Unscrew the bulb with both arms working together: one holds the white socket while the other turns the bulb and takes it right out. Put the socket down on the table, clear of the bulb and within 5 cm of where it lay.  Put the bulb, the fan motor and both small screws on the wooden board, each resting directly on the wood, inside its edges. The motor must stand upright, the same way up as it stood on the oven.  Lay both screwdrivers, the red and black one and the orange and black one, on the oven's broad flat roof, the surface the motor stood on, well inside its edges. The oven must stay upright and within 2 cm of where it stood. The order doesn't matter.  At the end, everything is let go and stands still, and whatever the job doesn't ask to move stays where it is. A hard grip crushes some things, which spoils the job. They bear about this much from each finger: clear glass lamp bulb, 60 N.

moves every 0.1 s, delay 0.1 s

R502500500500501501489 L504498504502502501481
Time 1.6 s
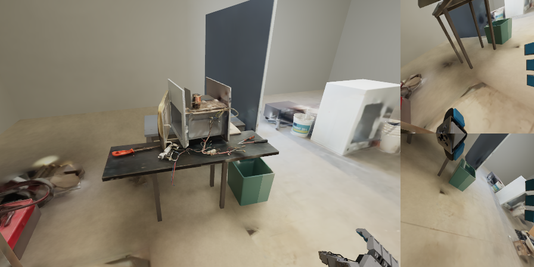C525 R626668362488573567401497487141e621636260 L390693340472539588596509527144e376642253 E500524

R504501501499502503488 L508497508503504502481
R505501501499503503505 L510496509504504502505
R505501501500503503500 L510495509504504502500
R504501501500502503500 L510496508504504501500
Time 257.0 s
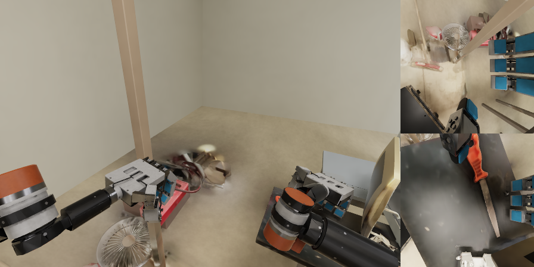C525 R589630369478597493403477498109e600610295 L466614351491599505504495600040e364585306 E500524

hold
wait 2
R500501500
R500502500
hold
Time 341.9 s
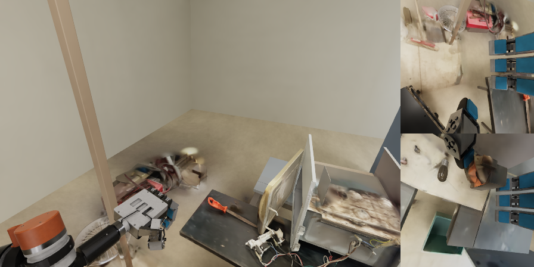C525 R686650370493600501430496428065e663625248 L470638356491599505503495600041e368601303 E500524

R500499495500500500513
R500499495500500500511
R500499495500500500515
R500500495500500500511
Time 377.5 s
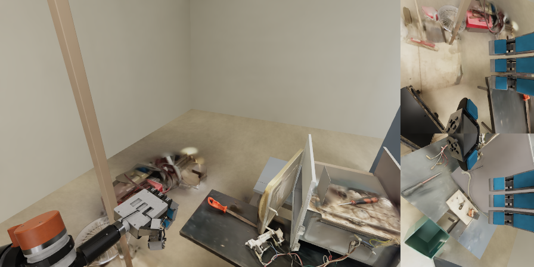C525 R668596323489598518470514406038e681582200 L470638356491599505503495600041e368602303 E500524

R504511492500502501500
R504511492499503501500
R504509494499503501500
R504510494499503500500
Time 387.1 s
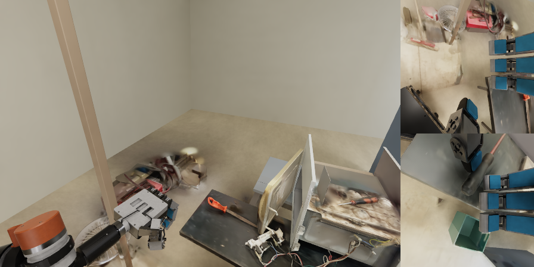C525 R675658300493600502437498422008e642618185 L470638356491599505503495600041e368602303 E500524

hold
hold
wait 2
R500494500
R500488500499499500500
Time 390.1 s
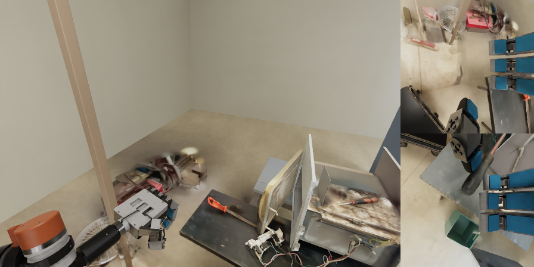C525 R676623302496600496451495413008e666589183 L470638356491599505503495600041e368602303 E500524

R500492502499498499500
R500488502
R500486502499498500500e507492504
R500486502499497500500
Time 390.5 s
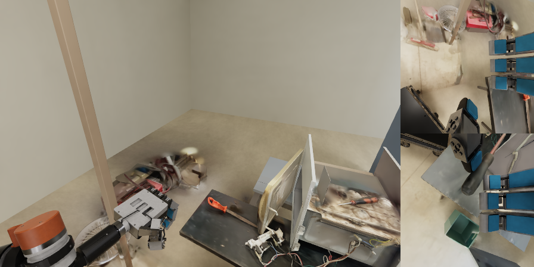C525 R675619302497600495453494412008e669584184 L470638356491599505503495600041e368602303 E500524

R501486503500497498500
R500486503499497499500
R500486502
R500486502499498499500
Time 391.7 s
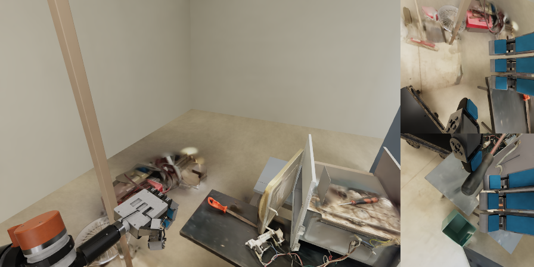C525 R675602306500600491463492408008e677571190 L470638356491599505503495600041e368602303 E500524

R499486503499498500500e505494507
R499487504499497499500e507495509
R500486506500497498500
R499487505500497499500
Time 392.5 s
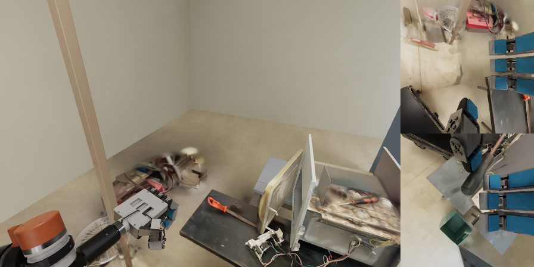C525 R673591309502599489470490405008e682563196 L470638356491599505503495600041e368602303 E500524

R499487505499497499500
R498487506499497499500
R497488507
R497488507500498500500e505497511
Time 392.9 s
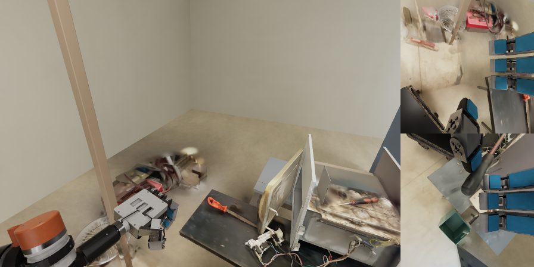C525 R672586312503599488473489404008e684558200 L470638356491599505503495600041e368602303 E500524

R497488506499497499500e506497512
R497487507500497499500
R497488507500497499500
R497488507499497499500
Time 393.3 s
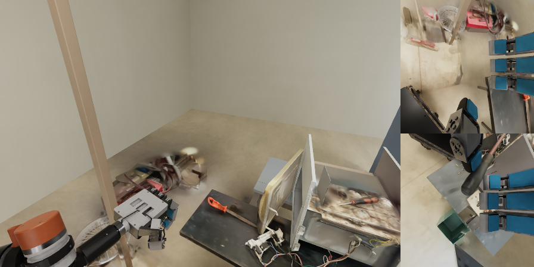C525 R671581314504599487477488403008e686556205 L470638356491599505503495600041e368602303 E500524

R497488507
R496489508499498500500
R495490509499497499500
R495490509499497499500
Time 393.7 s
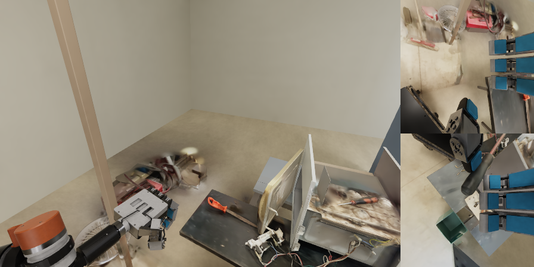C525 R670576318505599486480487403008e687552210 L470638356491599505503495600041e368602303 E500524

R495490509499497500500e503496514
R495490509500497500500e503496514
R495488509500497499500
R495490509
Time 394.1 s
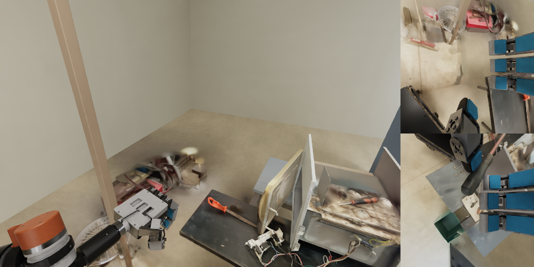C525 R668572321506599485485486402008e688548216 L470638356491599505503495600041e368602303 E500524

R495490509499498499500
R495492509499497499500
R494493510
R493493511500498499500
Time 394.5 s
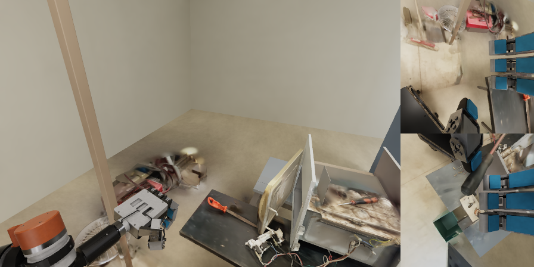C525 R665568325508598484488485402008e688544221 L470638356491599505503495600041e368602303 E500524

R493493511500497499500
R494494511499497500500
R494494510
R494493510499498499500
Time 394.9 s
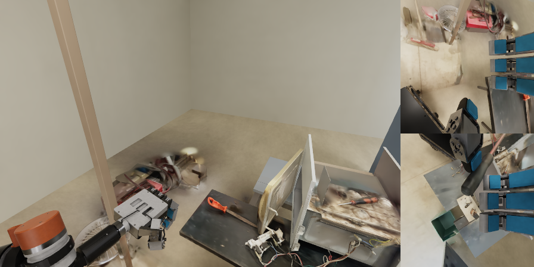C525 R663565330509598484491484402008e688540227 L470638356491599505503495600041e368602303 E500524

R494493511499497499500
R493494511
R493496511499498500500
R493496512499497499500
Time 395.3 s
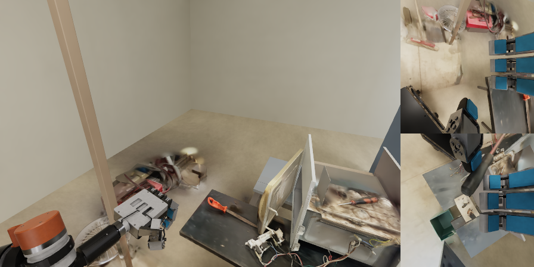C525 R660563335510598483494483402008e687536233 L470638356491599505503495600041e368602303 E500524

R492497512
R492497511500498500500
R493496511499497500500
R493496512e493487515
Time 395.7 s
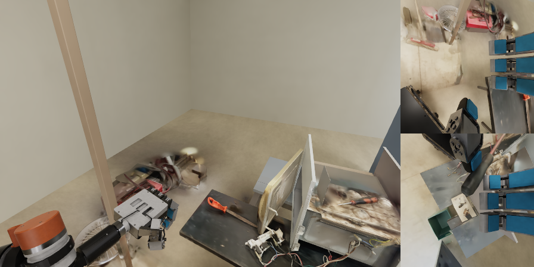C525 R657561339511598482498482402008e686532239 L470638356491599505503495600041e368602303 E500524

R493496512499498499500e492488513
R493497511
R492499512500498499500
R493500512500497500500
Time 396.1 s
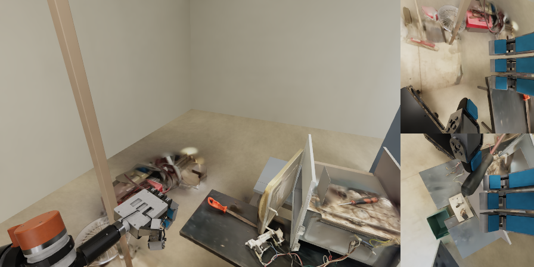C525 R654560345513597481500481402008e683528245 L470638356491599505503495600041e368602303 E500524

R493500512499498500500
R492500512499498499500
R492499512
R493499512499498500500
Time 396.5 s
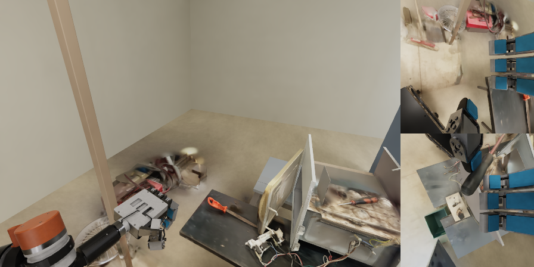C525 R651560350514597481503480402008e681527251 L470638356491599505503495600041e368602303 E500524

R493499512
R493502512499498500500
R493503512499497499500
R493503512
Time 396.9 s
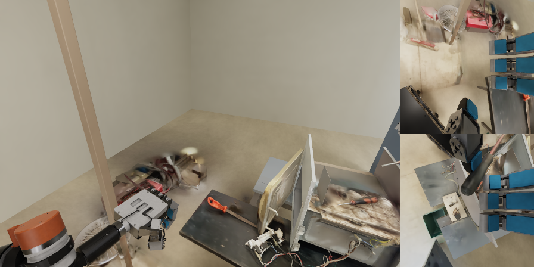C525 R648560355515597480506479402008e679525258 L470638356491599505503495600041e368602303 E500524

R493503512500498500500
R493503512e490495515
R493503512499498500500e489494515
R494503511
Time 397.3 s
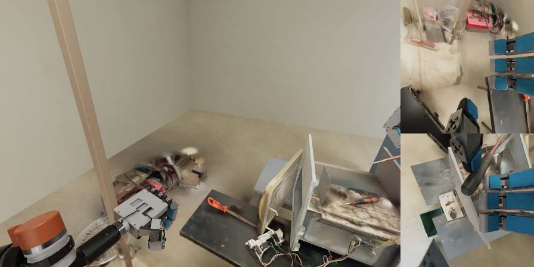C525 R645561360516597480509479403008e676524264 L470638356491599505503495600041e368602303 E500524

R493504512499498499500
R494505511
R495507511499498500500
R496508511
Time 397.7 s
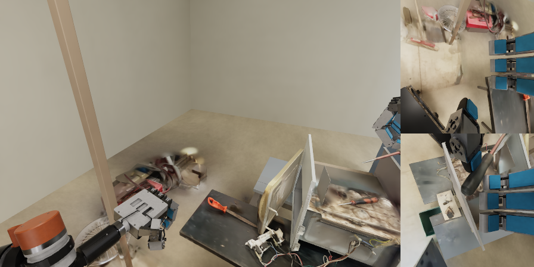C525 R643563365517596480511477403008e672524271 L470638356491599505503495600041e368602303 E500524

R495509511500499499500
R495509510500498499500
R496508510
R496508511499498500500
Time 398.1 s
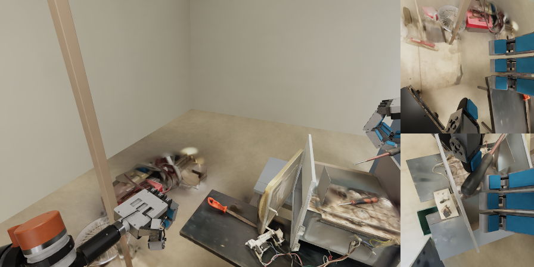C525 R641566370518596480513477404008e670526276 L470638356491599505503495600041e368602303 E500524

R496508510
R497510509
R498511508499499500500e493502511
R499512507e492503511
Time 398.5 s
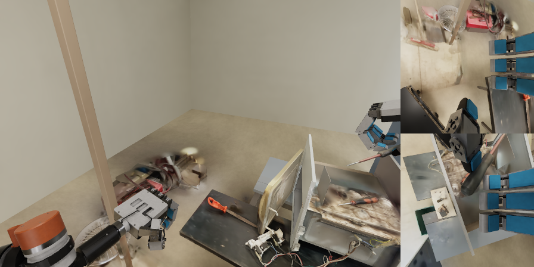C525 R640570374519596479515476404008e668528282 L470638356491599505503495600041e368602303 E500524

R499513507500499499500
R499512507
R499512507499499500500
R499512507
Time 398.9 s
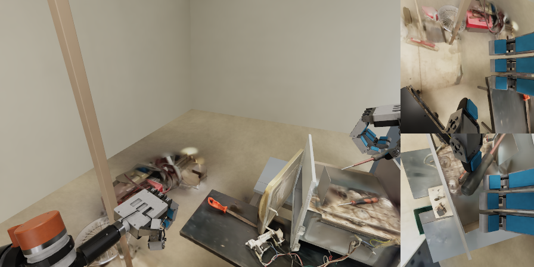C525 R639575377520596479517476404008e666530286 L470638356491599505503495600041e368602303 E500524

R499512507500499500500
R500512506
R501513505
R501514504499499500500
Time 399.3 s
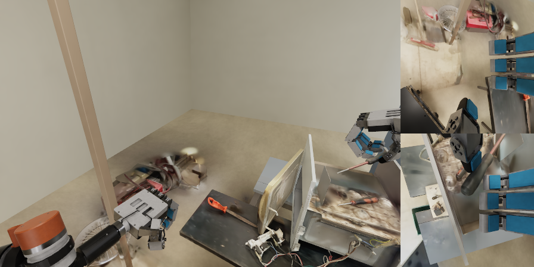C525 R639581380520596479518476405008e664533290 L470638356491599505503495600041e368602303 E500524

R501514504
R501514504
R501513504
R501513504
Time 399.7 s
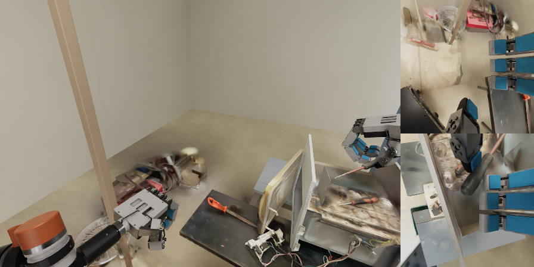C525 R640586381520596479519475405008e663537292 L470638356491599505503495600041e368602303 E500524

R501513504
R500507502e494503506
R501507501500499500500e495502505
R502509501
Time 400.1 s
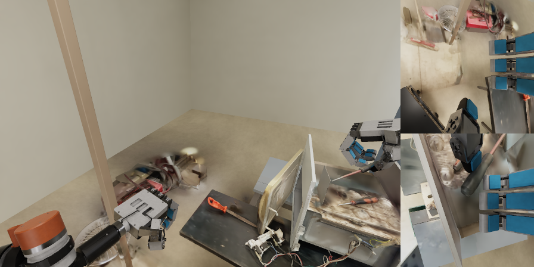C525 R640591383520596479519475405008e663539294 L470638356491599505503495600041e368602303 E500524

R501510502
R501509502
R501508501
R501507501
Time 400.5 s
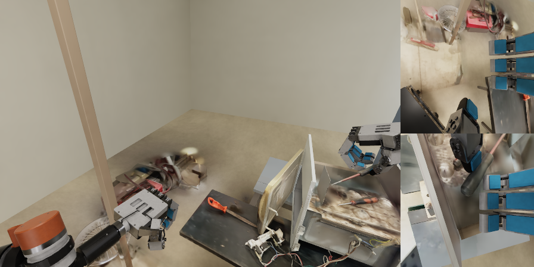C525 R641595383520596479519475405008e662541295 L470638356491599505503495600041e368602303 E500524

R501506501
R501505501
R501505501
R501505500
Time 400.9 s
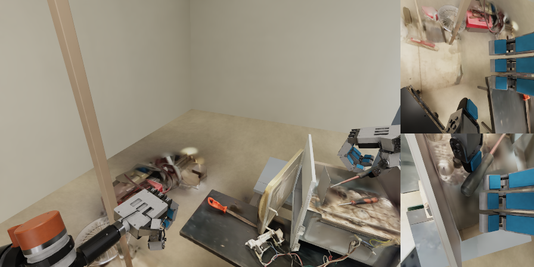C525 R641597384520596479519475405008e662542296 L470638356491599505503495600041e368602303 E500524

R501504500
R501503501
R501503501
R500503500
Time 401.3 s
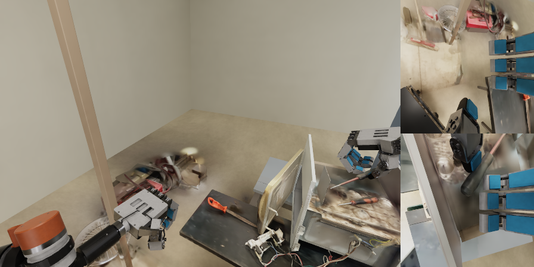C525 R642599384520596479519475405008e662543296 L470638356491599505503495600041e368602303 E500524

R500503500
R500502501
R500502501
R501502500
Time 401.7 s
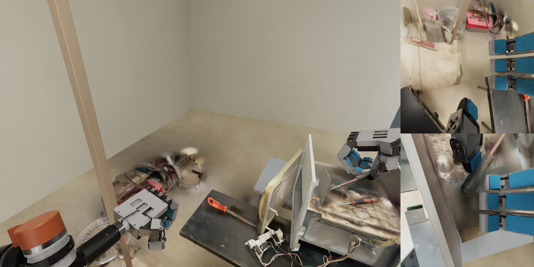C525 R642600384520596479519475405008e662544297 L470638356491599505503495600041e368602303 E500524

R501502500
R500502501
R500503501
R500503500
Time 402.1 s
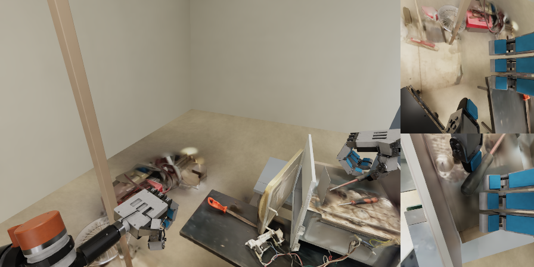C525 R642601384520596479519475405008e662545297 L470638356491599505503495600041e368602303 E500524

R500502500
R501502500
R501502500
hold
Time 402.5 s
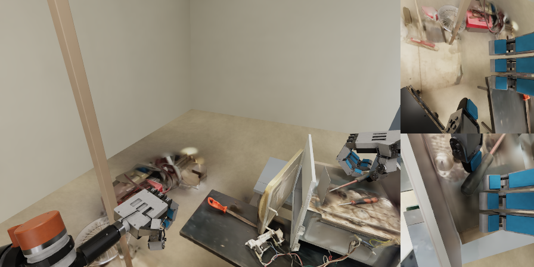C525 R642602384520596479519475405008e662545297 L470638356491599505503495600041e368602303 E500524

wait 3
R502506501
R503511501
R502509500
R501506500
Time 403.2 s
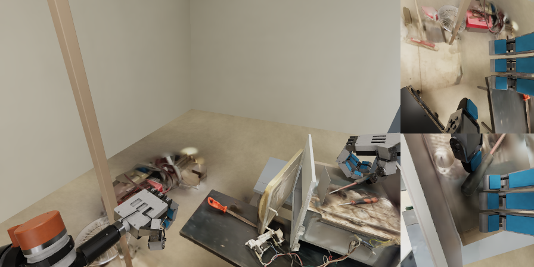C525 R643605385520596479519475405008e662547298 L470638356491599505503495600041e368602303 E500524

R500507500
R500507500
R500507500
R500504500500500500514
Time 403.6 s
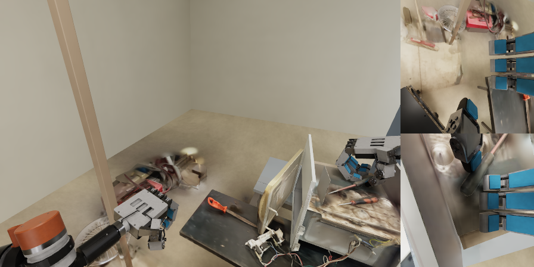C525 R643608385520596479519475405008e663548298 L470638356491599505503495600041e368602303 E500524

R500501500500500500514
R500500500500500500506
hold
hold
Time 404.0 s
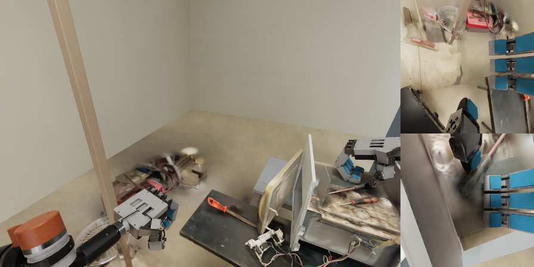C525 R643608385520596479519475405018e663549298 L470638356491599505503495600041e368602303 E500524

hold
R501499500500500500509
R501499500500500500509
R501499501500500500513
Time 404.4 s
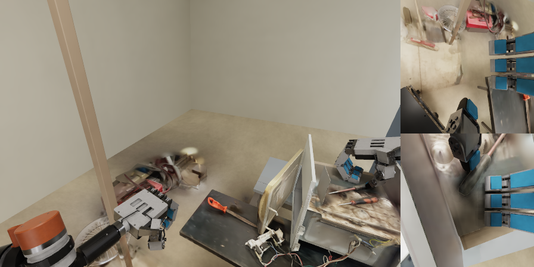C525 R643608385520596479519475405024e663549298 L470638356491599505503495600041e368602303 E500524

R502499501500500500510
R501499501500500500505
hold
R500494500
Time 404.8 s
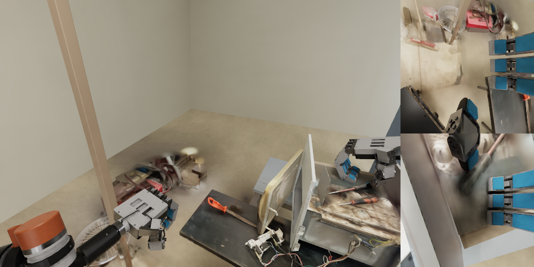C525 R644608385520596479519475405034e662549298 L470638356491599505503495600041e368602303 E500524

R500488499
R499485499
R499485500
R500485500e494494502
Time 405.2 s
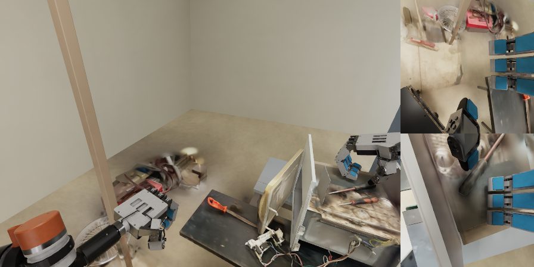C525 R643603385520596479519475405034e662547298 L470638356491599505503495600041e368602303 E500524

R500486500
R500493500
hold
hold
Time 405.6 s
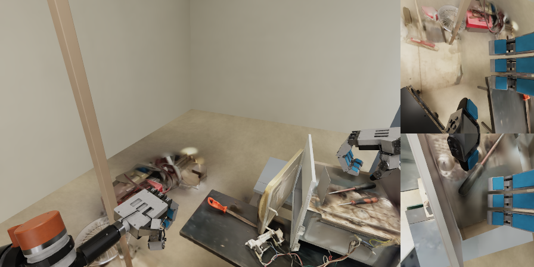C525 R643599385520596479519475405034e660545298 L470638356491599505503495600041e368602303 E500524

hold
R500494499
R499488498
R499485498
R499485499
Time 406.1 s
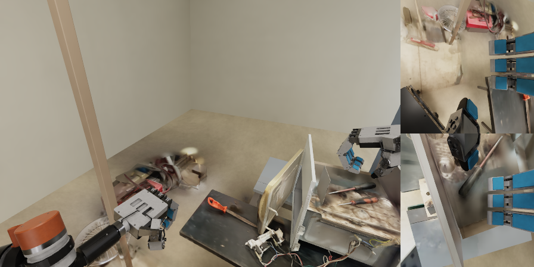C525 R643596384520596479519475405034e660543298 L470638356491599505503495600041e368602303 E500524

R499486499
R499486498
R499486498
R499490499
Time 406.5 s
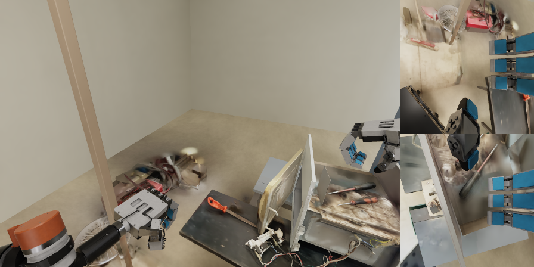C525 R642591383520596479519475405034e660541297 L470638356491599505503495600041e368602303 E500524

R500490498
R501488497
R501486497
R501486497
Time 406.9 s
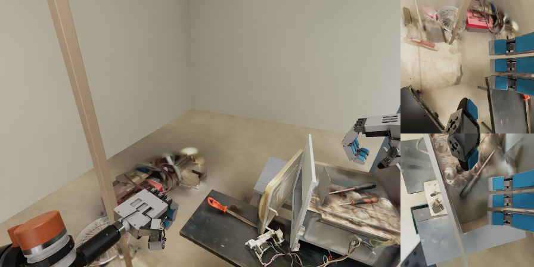C525 R642585382520596479519475405034e659538296 L470638356491599505503495600041e368602303 E500524

R501486497
R501486496
R501486496
R501491498
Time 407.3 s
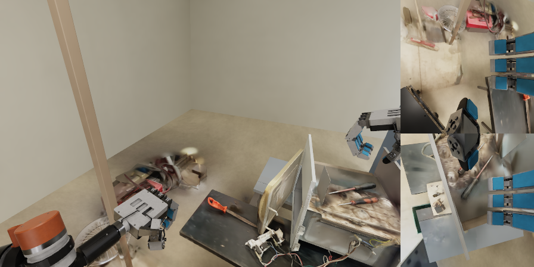C525 R643579381520596479519475405034e659536295 L470638356491599505503495600041e368602303 E500524

R502492497
R504490494
R506488493
R505488494
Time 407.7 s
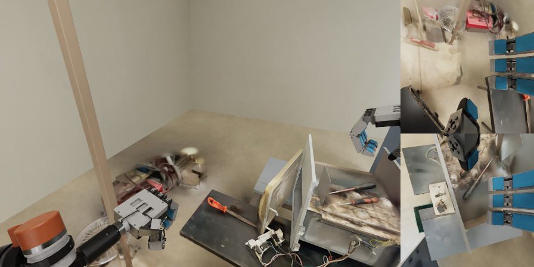C525 R644575379520596479519475405034e659534294 L470638356491599505503495600041e368602303 E500524

R505488494
R505488493
R505488493
R504493496e497499502
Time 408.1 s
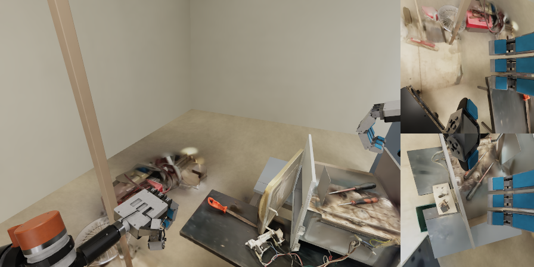C525 R646570376520596479519475405034e659533293 L470638356491599505503495600041e368602303 E500524

R505496497e498501502
R507497495
R506496495
R505497495
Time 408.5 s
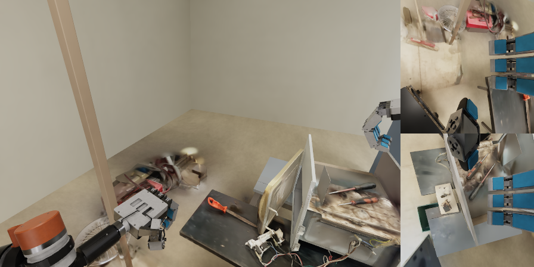C525 R648568374520596479519475405034e659532293 L470638356491599505503495600041e368602303 E500524

R505497495
R505497496
R504497497
R503498497
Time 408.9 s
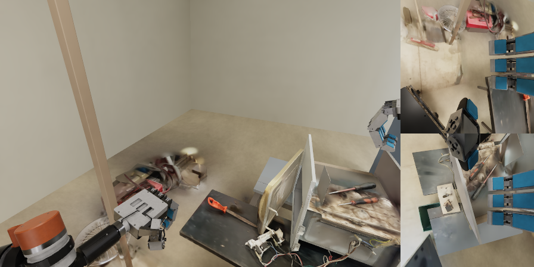C525 R650567372520596479519475405034e660532291 L470638356491599505503495600041e368602303 E500524

R503498497
R503498497
R503498497
R503498498
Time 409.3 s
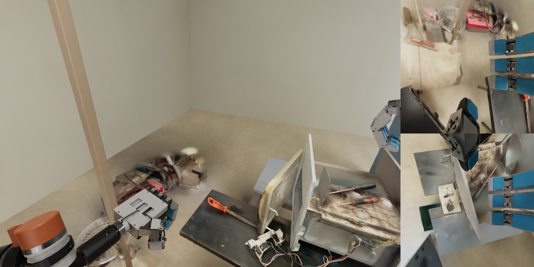C525 R651566371520596479519475405034e661531291 L470638356491599505503495600041e368602303 E500524

R502499498
R502499498
R502498498
R502499499
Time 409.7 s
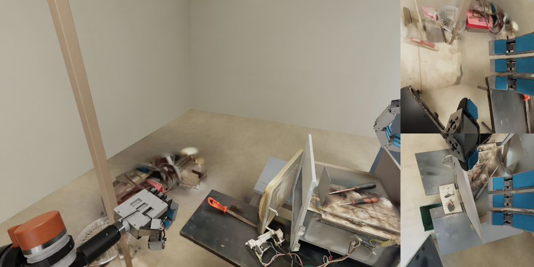C525 R652566370520596479519475405034e661531290 L470638356491599505503495600041e368602303 E500524

R502499499
R502499499
R501499498
R501499498
